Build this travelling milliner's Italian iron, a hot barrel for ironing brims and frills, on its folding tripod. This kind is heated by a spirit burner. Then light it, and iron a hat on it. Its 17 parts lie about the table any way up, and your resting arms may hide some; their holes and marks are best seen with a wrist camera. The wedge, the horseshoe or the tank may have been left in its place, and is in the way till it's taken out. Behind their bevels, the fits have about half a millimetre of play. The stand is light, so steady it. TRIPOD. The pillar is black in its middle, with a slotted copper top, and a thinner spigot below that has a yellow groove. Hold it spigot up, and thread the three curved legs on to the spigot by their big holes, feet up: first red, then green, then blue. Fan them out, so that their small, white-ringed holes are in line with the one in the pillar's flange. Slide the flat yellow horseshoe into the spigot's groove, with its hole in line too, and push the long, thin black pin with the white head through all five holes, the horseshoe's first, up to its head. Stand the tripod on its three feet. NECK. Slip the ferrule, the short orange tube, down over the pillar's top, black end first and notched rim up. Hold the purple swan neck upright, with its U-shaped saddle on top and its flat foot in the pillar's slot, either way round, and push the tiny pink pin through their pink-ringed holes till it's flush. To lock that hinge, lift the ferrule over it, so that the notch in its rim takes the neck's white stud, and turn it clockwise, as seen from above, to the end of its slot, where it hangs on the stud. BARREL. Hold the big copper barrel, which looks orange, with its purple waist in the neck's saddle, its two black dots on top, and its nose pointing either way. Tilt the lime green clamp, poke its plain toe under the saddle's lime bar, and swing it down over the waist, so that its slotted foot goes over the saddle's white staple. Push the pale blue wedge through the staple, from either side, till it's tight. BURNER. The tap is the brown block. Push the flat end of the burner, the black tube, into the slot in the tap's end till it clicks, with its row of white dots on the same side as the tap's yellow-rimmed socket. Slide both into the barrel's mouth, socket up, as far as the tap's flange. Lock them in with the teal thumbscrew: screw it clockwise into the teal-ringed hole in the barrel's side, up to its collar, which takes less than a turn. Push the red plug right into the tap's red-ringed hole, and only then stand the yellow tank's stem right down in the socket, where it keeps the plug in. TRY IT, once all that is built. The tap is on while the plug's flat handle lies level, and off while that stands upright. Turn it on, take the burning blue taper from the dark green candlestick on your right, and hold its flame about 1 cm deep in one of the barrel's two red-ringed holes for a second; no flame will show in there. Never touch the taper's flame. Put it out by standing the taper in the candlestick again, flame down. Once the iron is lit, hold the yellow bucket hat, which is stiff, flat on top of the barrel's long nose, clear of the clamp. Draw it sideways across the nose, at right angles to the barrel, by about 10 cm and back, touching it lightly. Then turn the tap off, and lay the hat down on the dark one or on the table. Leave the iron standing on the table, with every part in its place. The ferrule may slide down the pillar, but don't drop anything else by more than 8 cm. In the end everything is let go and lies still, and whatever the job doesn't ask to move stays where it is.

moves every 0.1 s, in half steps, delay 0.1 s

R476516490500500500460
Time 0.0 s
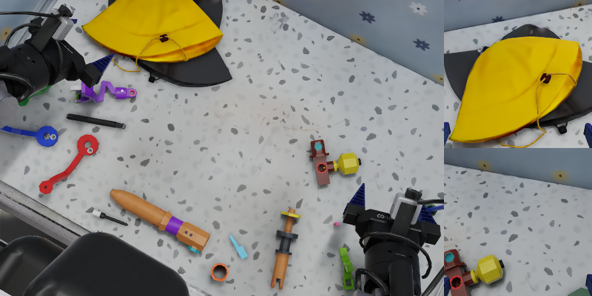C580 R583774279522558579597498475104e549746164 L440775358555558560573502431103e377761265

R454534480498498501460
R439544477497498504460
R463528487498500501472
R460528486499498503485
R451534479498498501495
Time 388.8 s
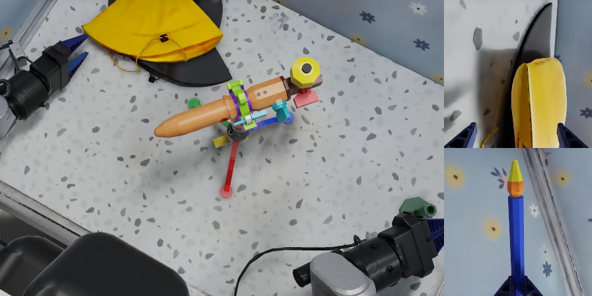C580 R614777264586532541466475591008e573710199 L425819371553539576522408532063e381765260

R506516515496480472493
R504516516496480472493
R503512517497480474493e489546485
R502510512497484479493e489544476
R503512505497488483493
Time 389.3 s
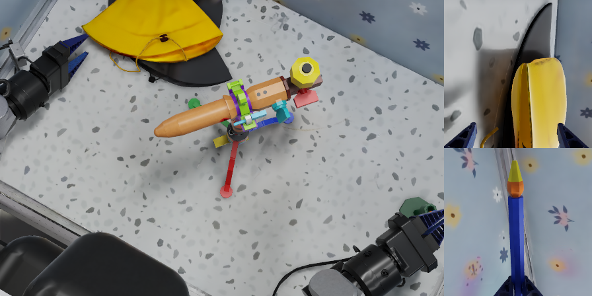C580 R615780270581510558443490581008e571721197 L425819371553539576522408532063e381765260

R502508503498494492493
R502508503498494492493
R499506510499490489493e491524489
R500510509498490488493e489526485
R503508505499492487493
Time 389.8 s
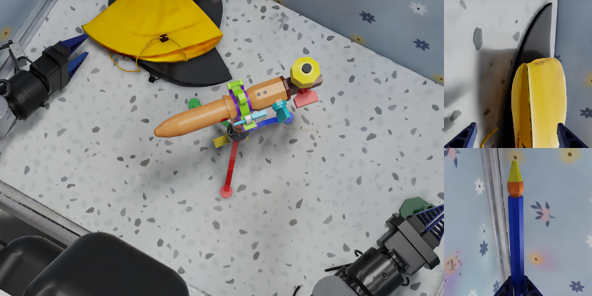C580 R614781272576504565436497576008e569726196 L425819371553539576522408532063e381765260

R500506504500494491493
R502506499
R502504499
hold
hold
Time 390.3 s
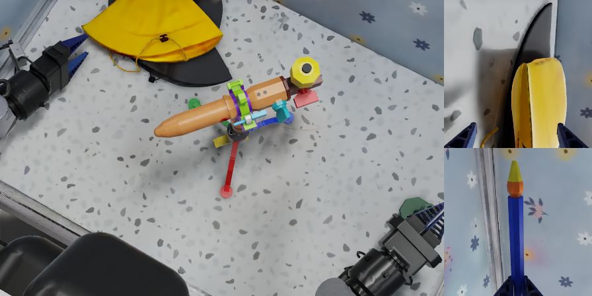C580 R614781273574500567433501574008e568729196 L425819372553539576522408532063e381765260

hold
R501508497
R501512497
R499514498499498498493
R499514498
R501510497
R500504500e497508490
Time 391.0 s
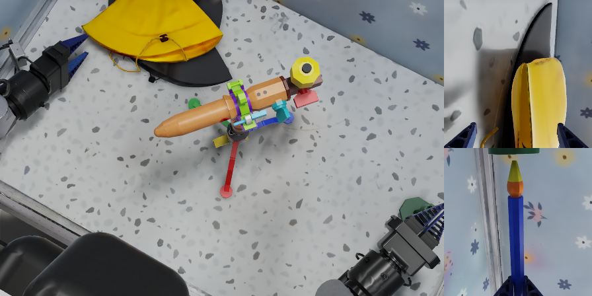C580 R614784273574499568432501574008e567731196 L425819372553539576522408532063e381765260

Re499506489
R503500498
hold
hold
R502504499
R502508499
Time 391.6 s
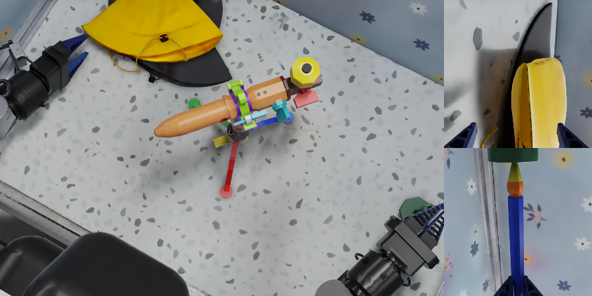C580 R615785273574499568432501574008e567732195 L425819372553539576522408532063e381765260

R498512501
R498514501
R498516501
R500514500
R499514498
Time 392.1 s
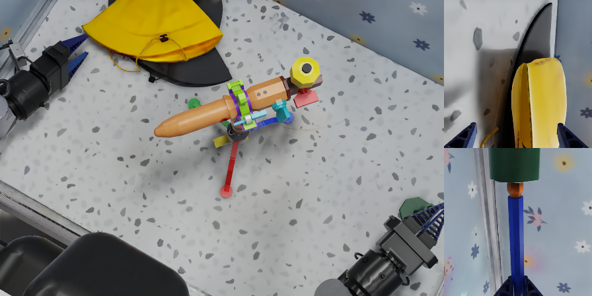C580 R614787273574499568432501574008e566734196 L425819372553539576522408532063e381765260

R499514498
R499514498
R500514500
R500516500
R499514498
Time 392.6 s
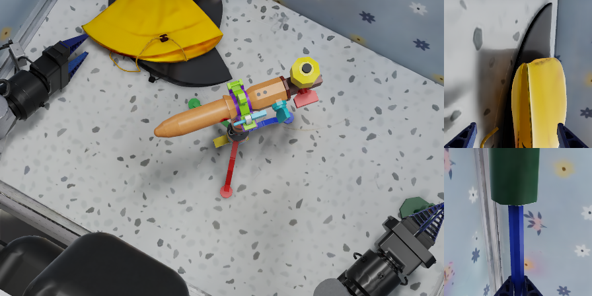C580 R614790273574499568432501574008e564737197 L425819372553539576522408532063e381765260

R501508497
R500504500
hold
hold
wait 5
R499500498502498499530
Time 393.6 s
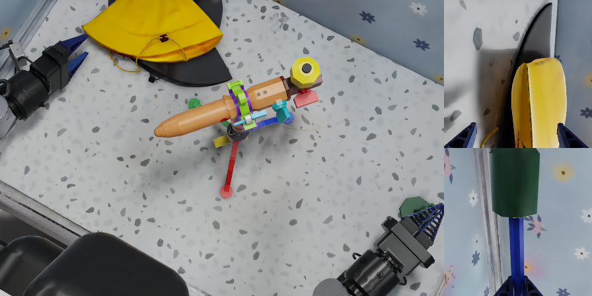C580 R614792273574499568432501574008e563738197 L425819372553539576522408532063e381765260

R499500498502498499530
R500500500500500500521
R500500500
hold
hold
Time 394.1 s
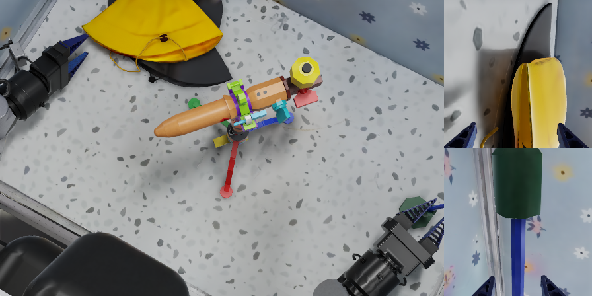C580 R614792273573499568432501573036e563738196 L425819372553539576522408532063e381765260

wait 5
R478500481 L508504509
R455500461 L514508520
R443506452 L518508524
R461504467499498503500 L512506516
R458494494503492517490 L513504518
R444480511505486529490e522458465 L514504524
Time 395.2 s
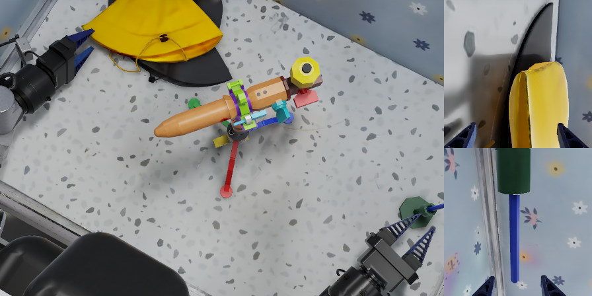C580 R605791265572500569431499572034e564736192 L428821376553539575522408532063e385765265

R442474528508480535494e523452467 L517500527
R451474535508482535500 L515498523
R453472538508482535500 L513498523
R454470540511480535500 L513500523
R455468539510480534500 L508500514
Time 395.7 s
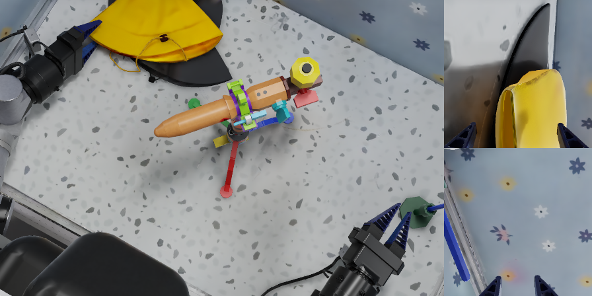C580 R592785273557515581424472559027e570724186 L432821381553539575522408532063e388765270

R454468540507482533500 L501498506
R454468540507482533500
R454470540510482534500
R453468538510482534500
R453468538509480532500
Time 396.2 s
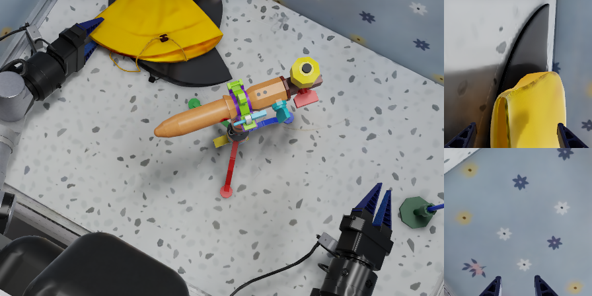C580 R578777283534524591430441542027e572713184 L433821383553539575522408532063e389764272

R455466539509480532500
R457468538509482532500
R455468539509482532500
R455468539509480532500
R457466538509480532500
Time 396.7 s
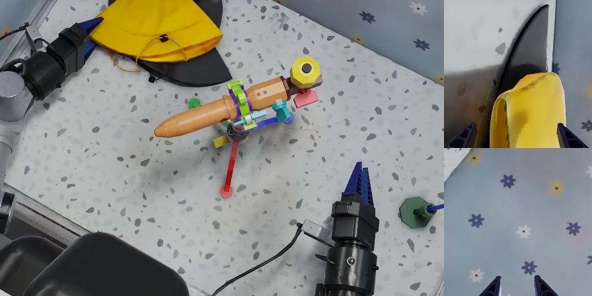C580 R567770292512524596445421526027e573707183 L433821383553539576522408532063e389764272

R459468537508482530500
R459470537508482530500
R457470538509482532500
R457470538509482532500
R457468538509482532500
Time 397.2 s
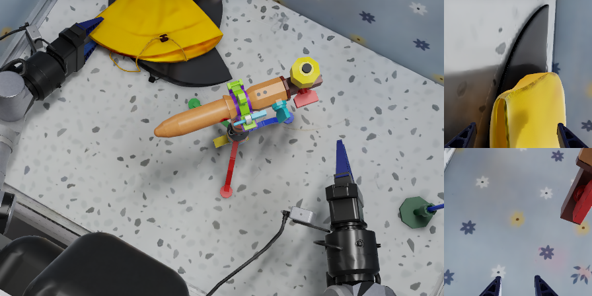C580 R556762301488516598469406512027e573706186 L433821383553539576522408532063e389764272

R462472535507484528500
R469476531506486522500
R475480525505488518500
R487488514503494510500
R490492510502496508500
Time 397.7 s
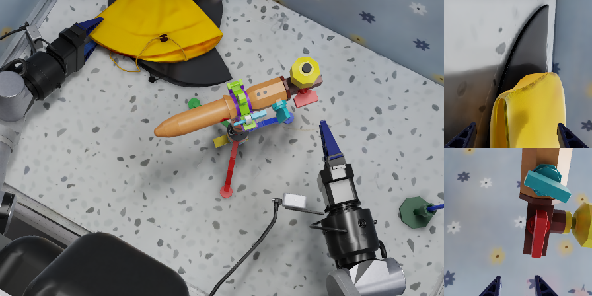C580 R548756309473507596489401504027e573709191 L433821383553539576522408532063e389764272

R485490511504494511500
R485490513503494510500
R490494510502496508500
R489492509501496506500
R491494508501496506500
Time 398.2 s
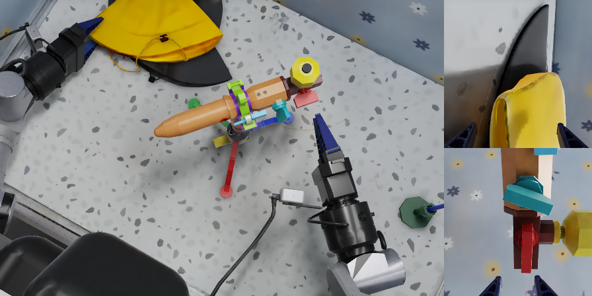C580 R545754311469502595498400502027e573710194 L433821383553539576522408532063e389764272

R489494509501496506500
R491494508503496505500
R494494506
R497498504
hold
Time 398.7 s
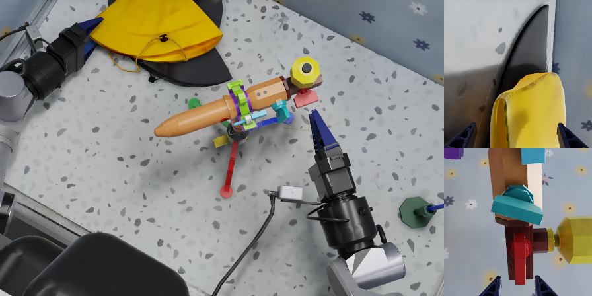C580 R543753313466500594502400500027e573711195 L433821383553539576522408532063e389764272

hold
hold
R493498513 L500500500501500502483
R491498521 L500500500501500502483
R491498521 L500500500500500500491
R495500516
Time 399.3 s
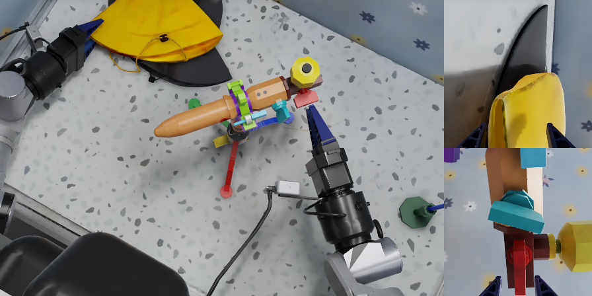C580 R542753315466500594502400500027e573712197 L433821383553539576522408531047e389764272

R496498514502502499500
R496498514
R492500511
R495502512
R497500511
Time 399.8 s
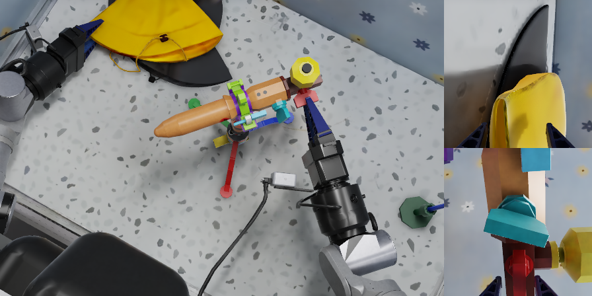C580 R540753319467499594502400500027e573713200 L433821383553539576522408532046e389764272

R498498505500500500474 L500500500500500500460
R501498502500500500474 L500500500500500500460
R500498500500500500488 L500500500500500500469
R500500500500500500493 L500500500500500500488
R500500500500500500493 L500500500500500500489
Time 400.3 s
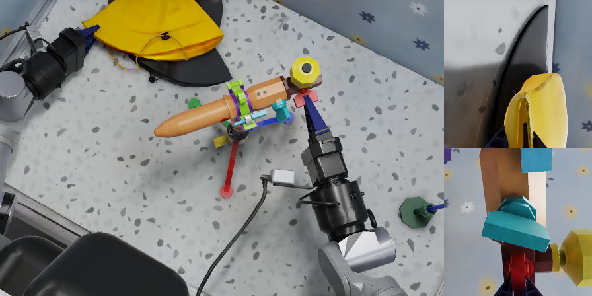C580 R540753320467499594502400500008e572714200 L433821383553539576522408532012e389764272

R500500500500500500493 L500500500500500500490
L500500500500500500490
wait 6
L500474500503500498490
L500448500509500495490
L500438500512502493490
L499440498510500494490
L499440498510500494490
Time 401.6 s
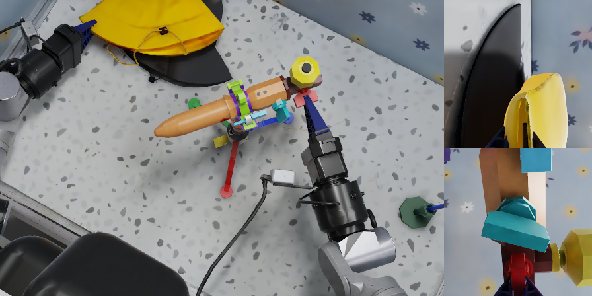C580 R540753320467499594502400500008e572714200 L432810383554531578517405526011e386765268

L502438499512502493490
L500464500507500496490
L500490500
hold
hold
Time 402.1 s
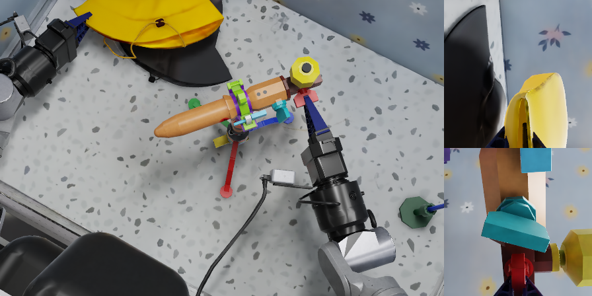C580 R540753320467499594502400500008e572714200 L433802383555526579515403521011e382764266

hold
L507456492500508500490
L512412484498516501490
L513388483503520505490
L518394479503520505490
L518396479502520503490
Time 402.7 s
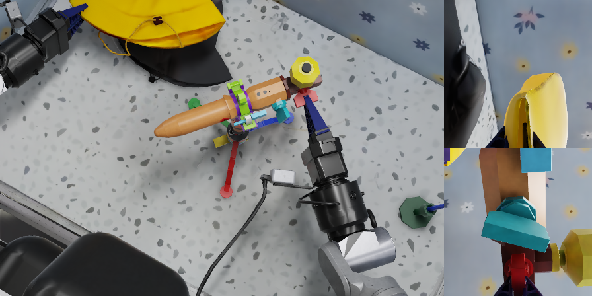C580 R540753320467499594502400500008e572714200 L434785380563527573518404520011e372757268

L516394479501520502490
L513392483501518502490
L513392483502518503490
L516392479500520504490
L517394477500522504490e485458534
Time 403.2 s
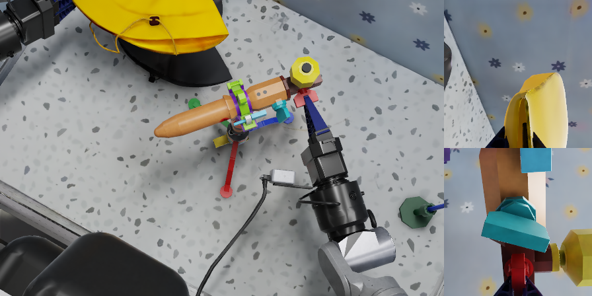C580 R540753320467499594502400500008e572714200 L439755374575530559524405517011e360744275

L527398466502526503490e496466537
L535400460501530502490
L538430453501532502490
L538456453501530502490
L527478466499522503490
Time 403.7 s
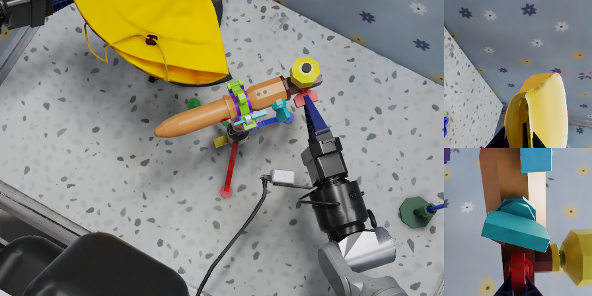C580 R540753320467499594502400500008e572714200 L447736363587532537531405510011e359735283

L529486463499524503490
L535494453499530503490
L524496470501520502490
L519502478499522503490
L523508471497530504490
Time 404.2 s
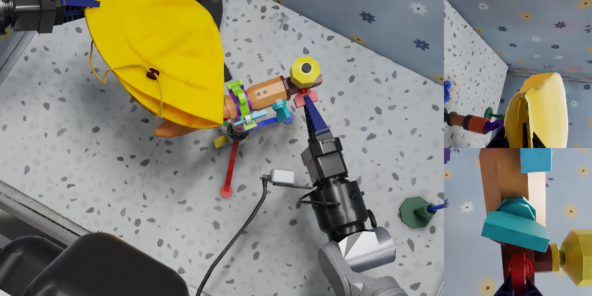C580 R540753320467499594502400500008e572714200 L454734354592534519534406504011e362732289

L516502484498520501490
L511506487499518503490
L513512483499522503490
L513510486498522501490
L508504493498512501490
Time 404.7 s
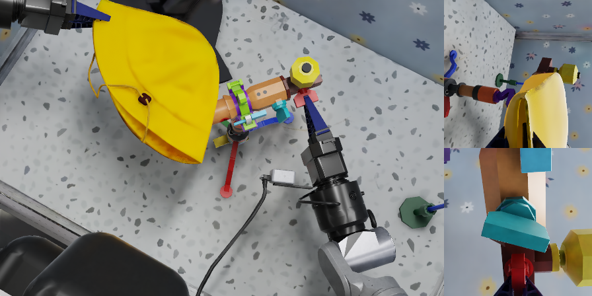C580 R540753320467499594502400500008e572714200 L457737349593537499537407497011e368730296

L507502496498510501490
L507506492500512500490
L508506491500512500490
L508506491498512501490
L508504493498512501490
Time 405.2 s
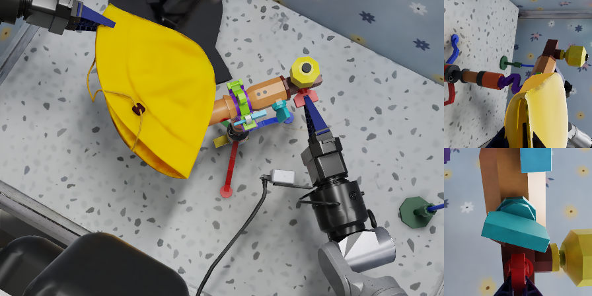C580 R540753320467499594502400500008e572714200 L459739347592539489538408493011e373729300

L508504493500512500490
L504502495499506498490
hold
hold
hold
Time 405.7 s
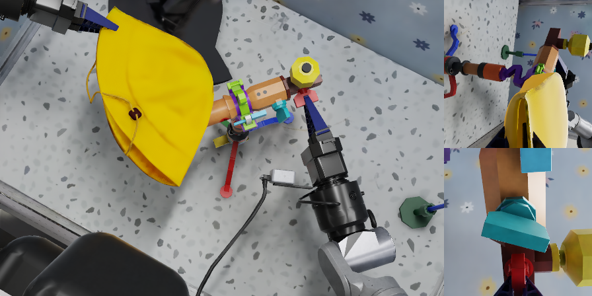C580 R540753320467499594502400500008e572714200 L460740346591539483538408491011e376729302

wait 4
L500504500
L500508500
L500508500
L501510502
L501512502
L500510500
L500512500
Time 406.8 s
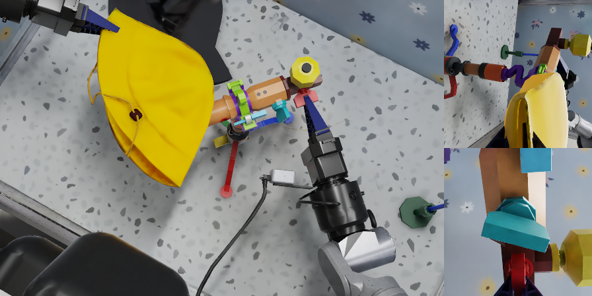C580 R540753320467499594502400500008e572714200 L460742345591538483537407492011e376730302

L500514500
L500510500
L501510502
L501514502
L500512500
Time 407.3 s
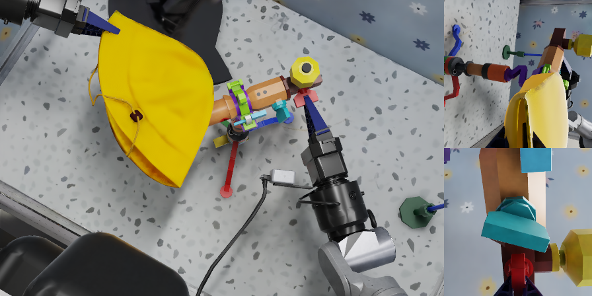C580 R540753320467499594502400500008e572714200 L460744345591538483537407492011e376731301

L500510500
L500512500
L500512500
L500508500
L501506502
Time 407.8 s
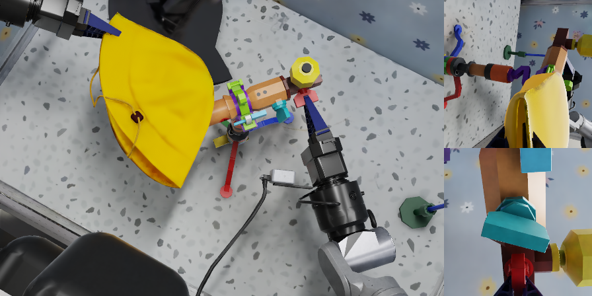C580 R540753320467499594502400500008e572714200 L460746345591538483537407492011e376732301

L501504502
hold
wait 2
L506500485
L509500472
L509500463
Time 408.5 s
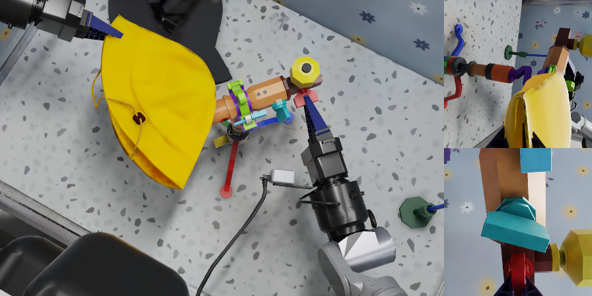C580 R540753320467499594502400500008e572714200 L461746343591539483538408492011e375733299

L511500462
L512498464
L510498465
L510498465
L512498464
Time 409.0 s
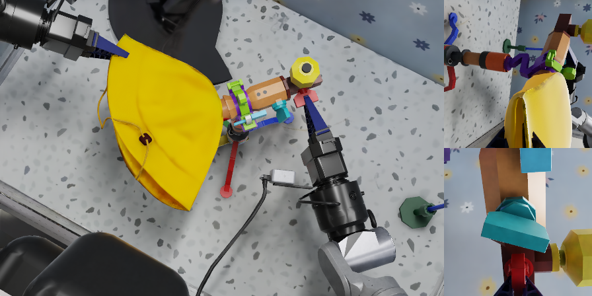C580 R540753320467499594502400500008e572714200 L464746335591538483538408492011e371735295

L512498464
L510498465
L504498479
L505498481
L506498478
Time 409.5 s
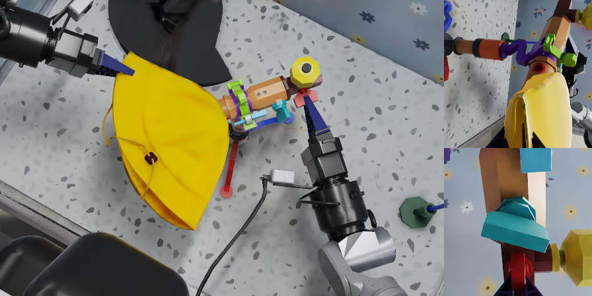C580 R540753320467499594502400500008e572714200 L466746327591539483538408492011e368737291

L505498476
L503498489
L502500492
L503500489
L504500486
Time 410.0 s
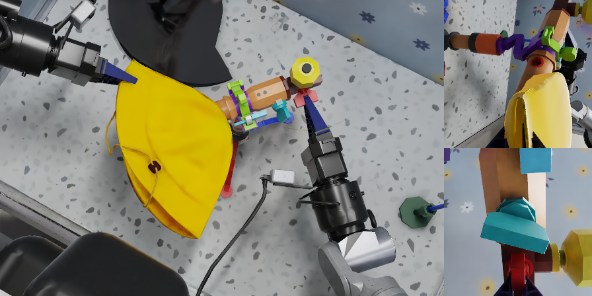C580 R540753320467499594502400500008e572714200 L468746323591538483537408492011e367738289

L503500485
L503500485
L502500487
L500502491
L500502496
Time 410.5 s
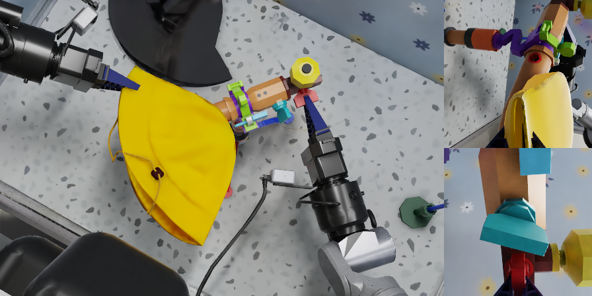C580 R540753320467499594502400500008e572714200 L469746321591538483537408491011e366739288

hold
hold
L493502513
L488504527
L488504536
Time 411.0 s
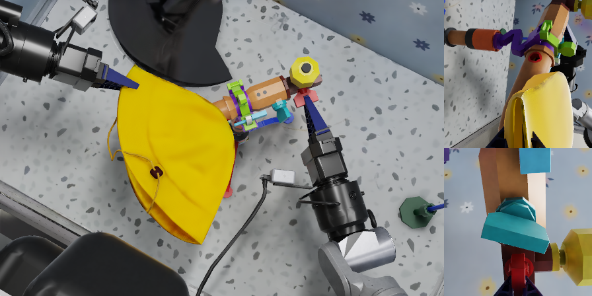C580 R540753320467499594502400500008e572714200 L468746322591538483537408491011e366738289

L488504536
L487502535
L487502535
L488500536
L490500535
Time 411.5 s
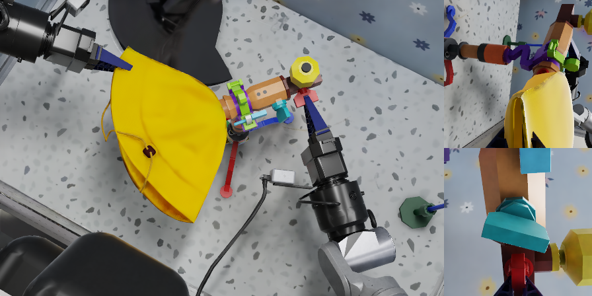C580 R540753320467499594502400500008e572714200 L465748331591539483538408491011e369737293

L490500535
L487500535
L494498522
L495498519
L493500520
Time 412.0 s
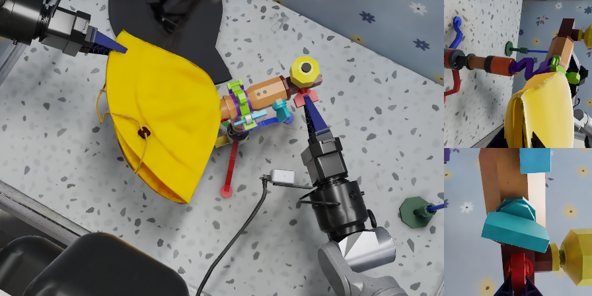C580 R540753320467499594502400500008e572714200 L462748339591538483538408492011e373735297

L492498523
L496498514
L495500512
L495500512
L494500515
